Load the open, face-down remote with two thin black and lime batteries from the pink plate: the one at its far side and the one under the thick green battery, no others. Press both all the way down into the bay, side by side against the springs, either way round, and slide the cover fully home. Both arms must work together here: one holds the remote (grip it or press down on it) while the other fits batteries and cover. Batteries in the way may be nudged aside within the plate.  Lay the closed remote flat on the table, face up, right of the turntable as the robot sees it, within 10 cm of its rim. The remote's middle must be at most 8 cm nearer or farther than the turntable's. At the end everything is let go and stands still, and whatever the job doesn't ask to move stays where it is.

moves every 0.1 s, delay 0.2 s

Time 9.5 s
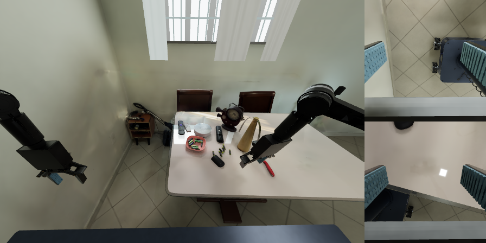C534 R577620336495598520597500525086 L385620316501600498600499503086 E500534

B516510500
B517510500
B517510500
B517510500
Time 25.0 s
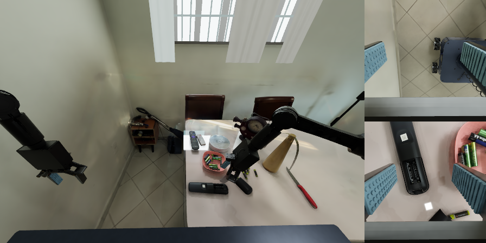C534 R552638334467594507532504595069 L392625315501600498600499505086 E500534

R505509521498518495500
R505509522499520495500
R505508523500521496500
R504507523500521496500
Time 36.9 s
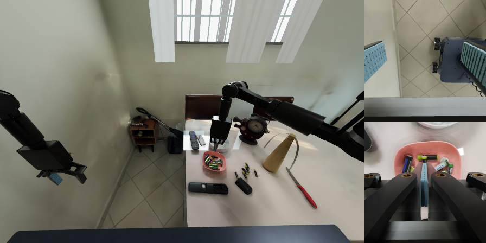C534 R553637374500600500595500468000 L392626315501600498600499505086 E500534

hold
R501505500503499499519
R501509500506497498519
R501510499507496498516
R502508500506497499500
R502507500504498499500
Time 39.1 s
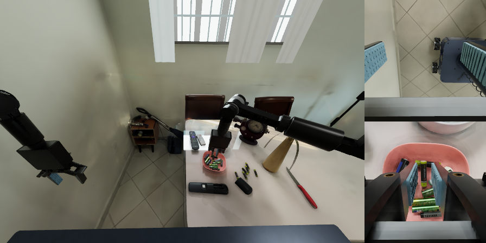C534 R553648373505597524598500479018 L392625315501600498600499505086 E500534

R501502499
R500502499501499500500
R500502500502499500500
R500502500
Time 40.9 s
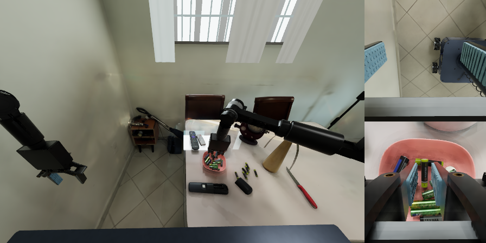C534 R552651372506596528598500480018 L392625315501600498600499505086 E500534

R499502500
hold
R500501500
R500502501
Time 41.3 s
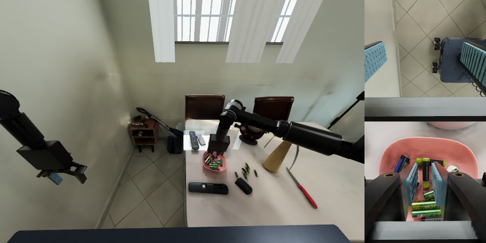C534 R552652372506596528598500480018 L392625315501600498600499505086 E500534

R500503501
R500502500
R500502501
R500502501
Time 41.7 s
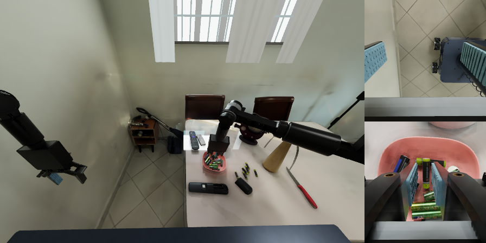C534 R552653372506596528598500480018 L392625315501600498600499505086 E500534

R500503500
R500503500
R500502501
R500502501
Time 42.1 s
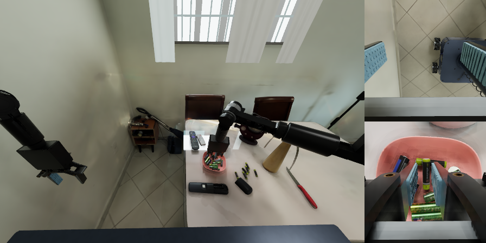C534 R552654373506596528598500480018 L392625315501600498600499505086 E500534

hold
hold
hold
hold
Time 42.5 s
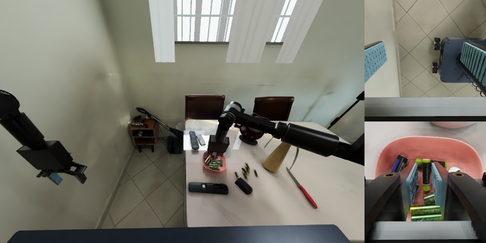C534 R552654373506596528598500480018 L392625315501600498600499505086 E500534

R501500501
R501500501
R502501501
R502501501
R502500502
R502500502
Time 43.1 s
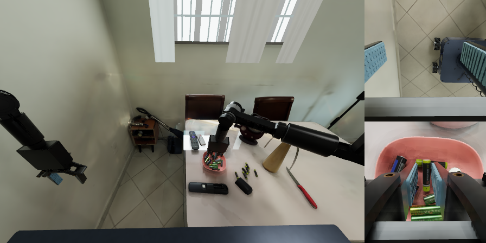C534 R552654373506596528598500480018 L392625315501600498600499505086 E500534

hold
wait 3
R500500500500501500495
R500500500500501500495
R500500499500500500495
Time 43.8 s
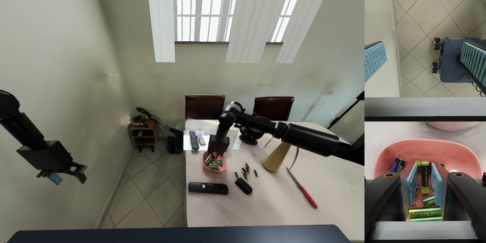C534 R553655374506596528598500480017 L392625315501600498600499505086 E500534

R500500500500500500495
R499500500500500500495
R500500500500500500495
R501500500500500500496
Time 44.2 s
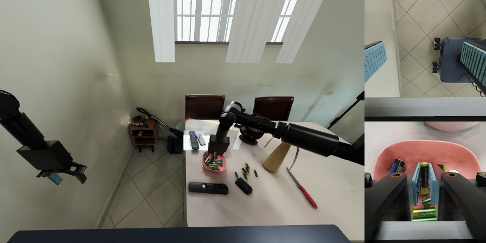C534 R553655374506596528598500479007 L392625315501600498600499505086 E500534

R500500500500500500495
R500500500500500500495
R500500500500500500495
R500500500500500500509
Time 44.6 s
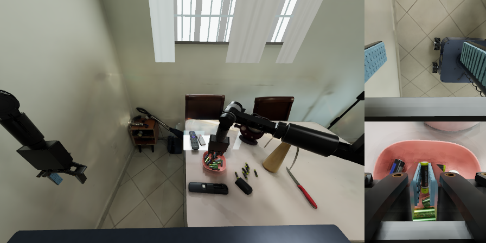C534 R553655374506596528598500479009 L392625315501600498600499505086 E500534

hold
R500486499
R500472498
R500458500
R498448500
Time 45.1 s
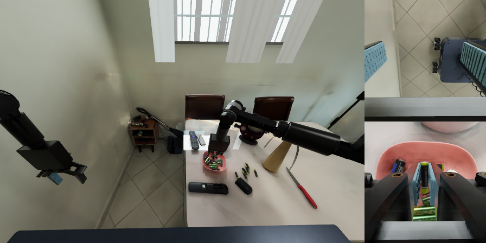C534 R553651374506596528598500479009 L392625315501600498600499505086 E500534

R498467501
R499492501
hold
hold
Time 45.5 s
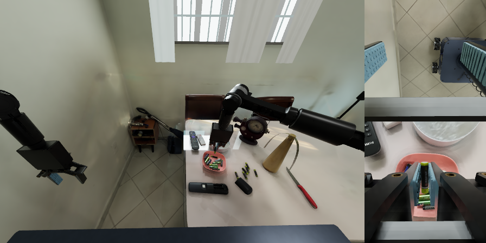C534 R553636374506596529598500479009 L392625315501600498600499505086 E500534

L501500501
L503500503500498500500
L506500507500496500500
L509500510501495500500
L512501513501493500500
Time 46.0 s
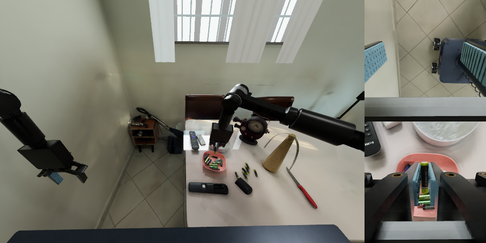C534 R552636374506596529598500479009 L392625316501600498600499507086 E500534

L516502516501492500500
L520502518501491500500
L523502519501489499500
L527502520501488499500
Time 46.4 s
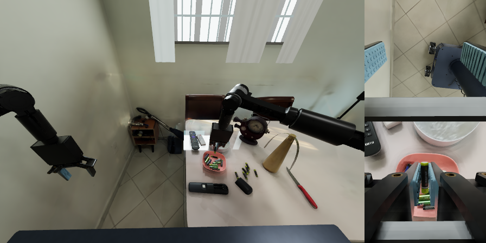C534 R553636374506596529598500479009 L398626322501600500598499519086 E500534

L531503520501488499500
L535505521501487499500
L539506520500486498500
L544506519500486498500
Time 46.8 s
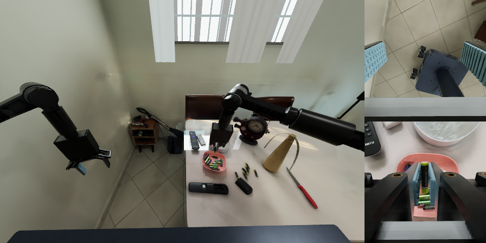C534 R553636374506596529598500479009 L410627331503600502592497538086 E500534

L547507517500485498500
L550508515500485497500
L553509512500484497500
L556509509499484497500
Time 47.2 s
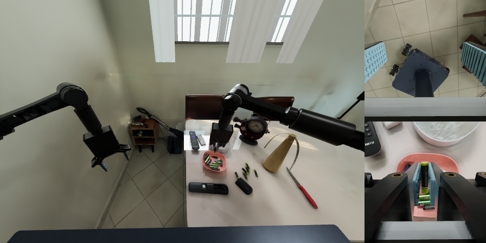C534 R553636374506596529598500479009 L428630340506600503580493560086 E500534

L558510506498485496500
L560511502498485496500
L560511498498485496500
L560510494498485496500
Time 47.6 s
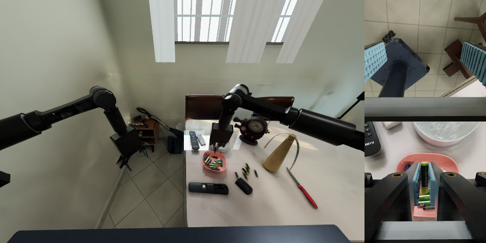C534 R553636374506596529598500479009 L452634344511599504561491579086 E500534

L559510492497485496500
L557510489496486496500
L555510486496487496500
L553509484497488496500
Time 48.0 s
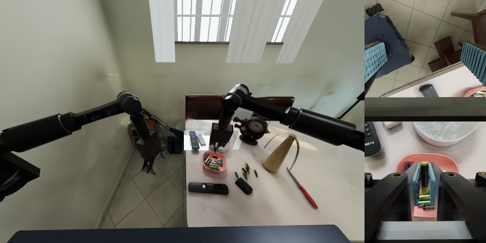C534 R553636374506596529598500479009 L478638342516599503539491592086 E500534

L549508483497489496500
L544507483496489497500
L540506482496491497500
L535505483497493497500
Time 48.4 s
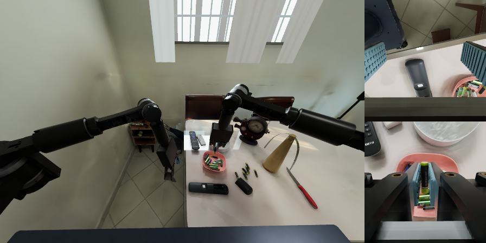C534 R553636374506596529598500479009 L499642336522598501520495598086 E500534

L529504485497493498500
L523503488497494499500
L516502491498496499500
L509501495
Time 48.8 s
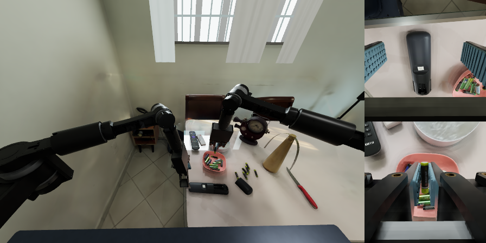C534 R553636374506596529598500479009 L513644330525597499507499600086 E500534

L504500497
hold
hold
hold
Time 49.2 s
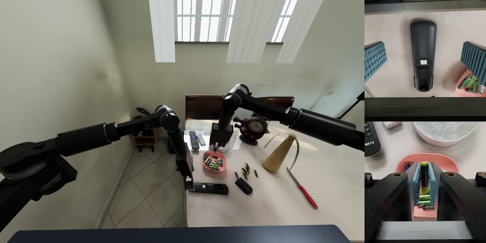C534 R553636374506596529598500479009 L517644328526597499505500600086 E500534

hold
L503514500
L509540499
L511544497500501500500
L506522497
L501504498
hold
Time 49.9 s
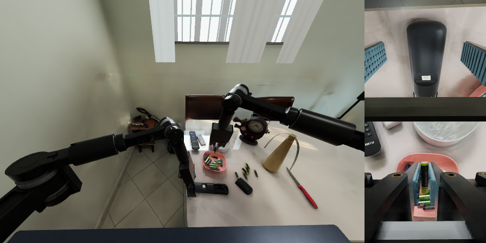C534 R553636374506596529598500479009 L520657327526596498505501600086 E500534

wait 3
L500500501
L499500504
L499500504
L500500502
hold
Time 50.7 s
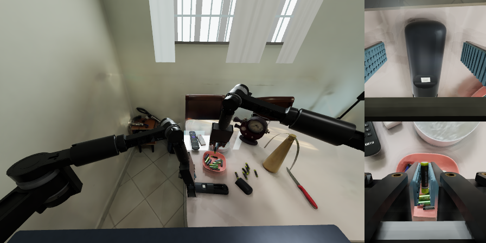C534 R553636374506596529598500479009 L520658328526597498505501600086 E500534

hold
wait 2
L500500500500501500460
L500500500500501500460
L500500500500500500460
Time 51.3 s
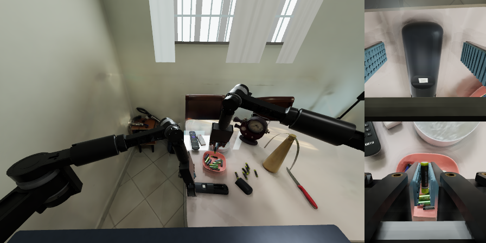C534 R553636374506596529598500479009 L520658328526597498506501600081 E500534

L500500500500500500474
L499500501500500500485
L499498501500500500485
L500499500500500500485
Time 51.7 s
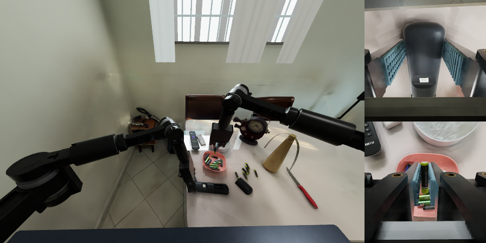C534 R553636374506596529598500479009 L520657328526596498506501600046 E500534

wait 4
R501500500
R501501498500497501500
R500503496499494501500
R500504494498492500500
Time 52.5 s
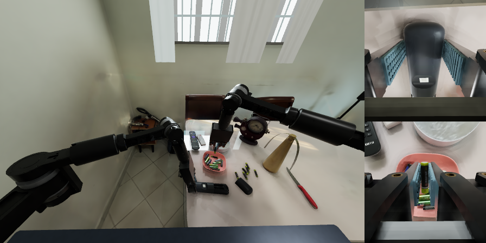C534 R553636373506596528598500480009 L520657328526596498505501600046 E500534

R500505491497490500500
R500506490497488501500
R500507488497486501500
R501507486497484501500
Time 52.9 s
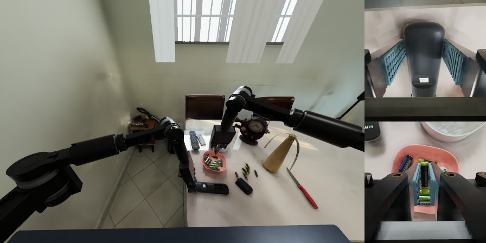C534 R553638370502597526600500494009 L520657328526596498506501600046 E500534

R500507485498482502500
R500508483498481502500
R500508481498481502500
R499506481498480503500
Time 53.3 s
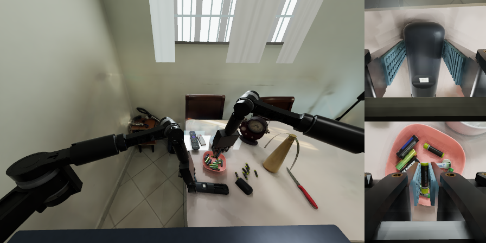C534 R553641364494598521598502521009 L520657328526596498506501600046 E500534

R499505480499479504500
R498505478500479504500
R498504477500479504500
R497503478501479505500
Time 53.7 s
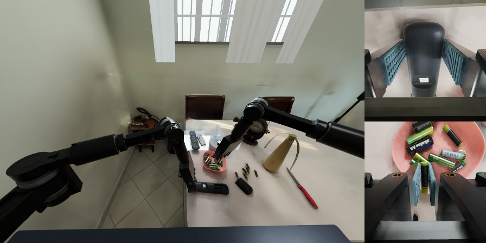C534 R552644355483597515585506552009 L520657328526596498506501600046 E500534

R496502478502479505500
R496501477502480505500
R496500477503481505500
R496499478504481505500
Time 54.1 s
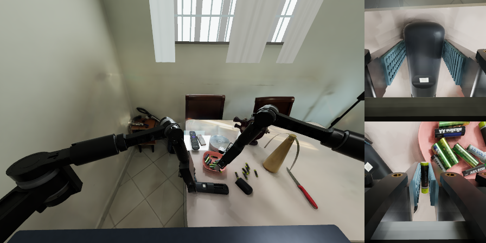C534 R550645346472596510562510578009 L520657328526596498506501600046 E500534

R495498480504482505500
R495497481504484505500
R496497482504485505500
R496497484504487505500
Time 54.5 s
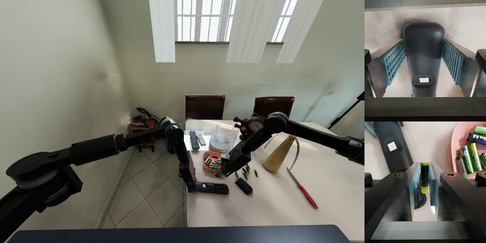C534 R548644336463593506536509593009 L520657328526596498506501600046 E500534

R496497486504489504500
R496497487504490503500
R496497489504491503500
R497498492503493503500
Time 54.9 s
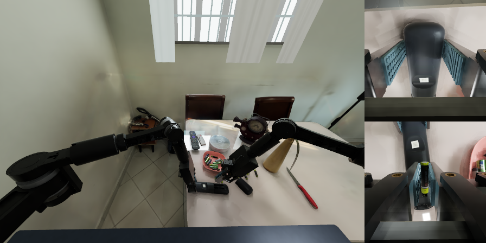C534 R546643330456590503516504599009 L520657328526596498506501600046 E500534

R498498494502496502500
R499499497
hold
hold
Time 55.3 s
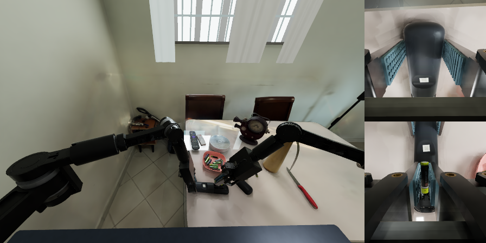C534 R545642326452588503507500600009 L520657328526596498506501600046 E500534

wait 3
R500506499
R501519498
R501521498
R501511498
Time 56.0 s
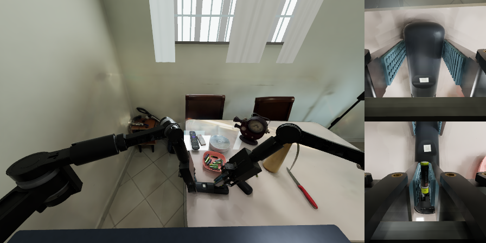C534 R545644326452588503506500600009 L520657328526596498506501600046 E500534

R500502499
hold
hold
hold
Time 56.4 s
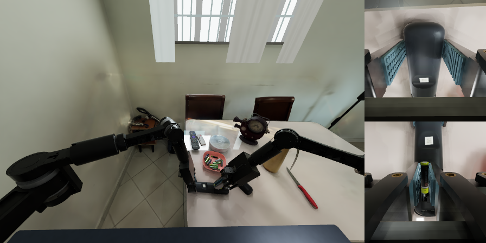C534 R545648325452588503506501600009 L520657328526596498506501600046 E500534

R501501500
R501502500
R501503500
R501503500
R501502501
R500502501
R500502500
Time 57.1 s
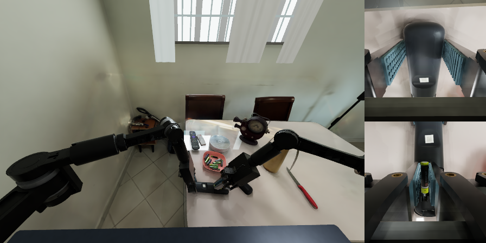C534 R545649325452588502506501600009 L520657328526596498506501600046 E500534

R501501499
R502501499
R503501499
R503501499
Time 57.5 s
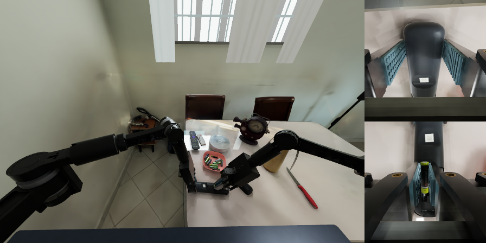C534 R546650325452588503506501600009 L520657328526596498506501600046 E500534

R502500499
R502500499
hold
hold
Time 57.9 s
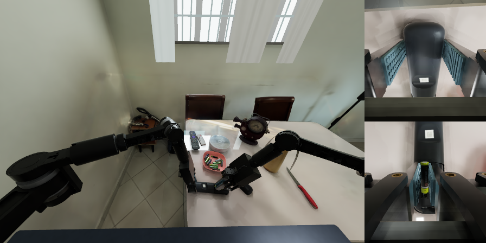C534 R547650325452588503506500600009 L520657328526596498506501600046 E500534

hold
hold
R500500500500501500514
R500500500500501500506
hold
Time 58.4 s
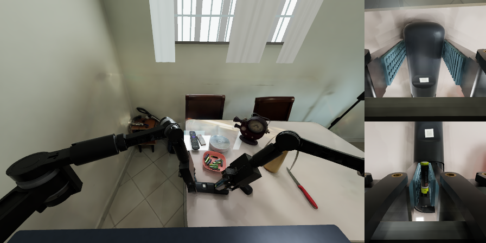C534 R547650325452588503507500600011 L520657328526596498506501600046 E500534

hold
hold
hold
hold
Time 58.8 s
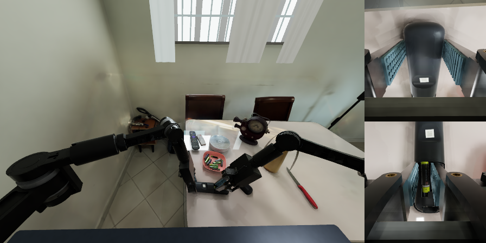C534 R547650325452588503507500600016 L520657328526596498506501600046 E500534

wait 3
R491494501499500492500
R482489502498500484500
R485491502501498490500
R495497501501498498500
hold
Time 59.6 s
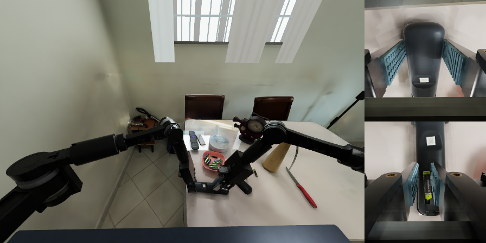C534 R542648325463593502508501600016 L519657328526596498506501600046 E500534

hold
hold
hold
R500501500500500500484
R500502500500500500484
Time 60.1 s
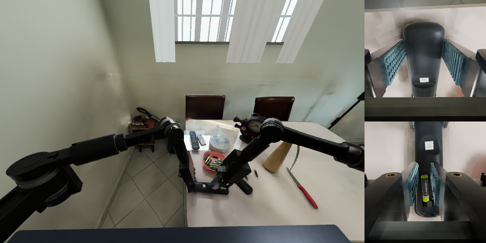C534 R542647325464593502507500600016 L520657328526596498506501600046 E500534

R500502500500500500494
R500502500
R499502500
R499502500
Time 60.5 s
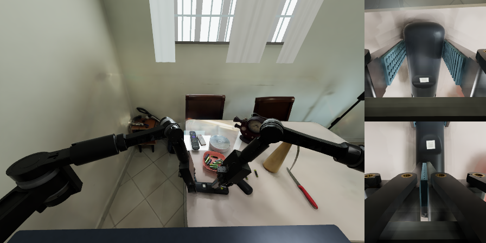C534 R542648325464593502507501600000 L520657328526596498506501600046 E500534

R500502500
R500503500
R500503500
R500502500
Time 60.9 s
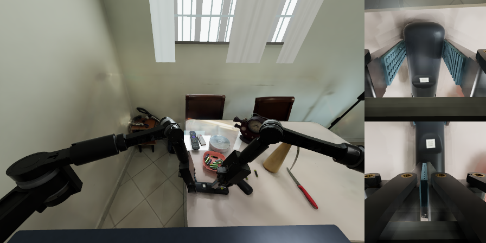C534 R542649325464593502507501600000 L520657328526596498506501600046 E500534

R500502500
hold
hold
hold
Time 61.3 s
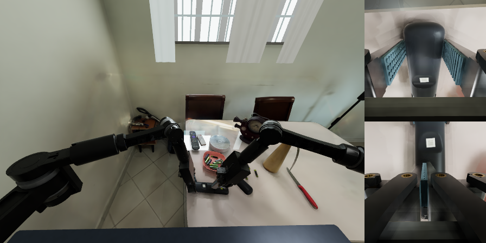C534 R542650325464593502508501600000 L520657328526597498506501600046 E500534

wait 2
R501501501
R502501500
R503501500
R503501500
R503502499
R503502499
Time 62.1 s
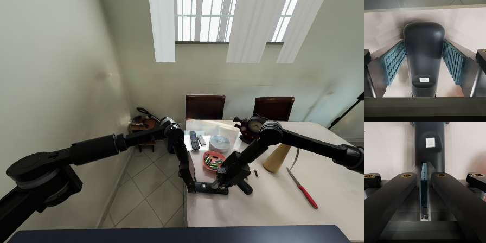C534 R542650325464593502507501600000 L520657328526597498506501600046 E500534

R504502500
R504501500
R501501499
R501502499
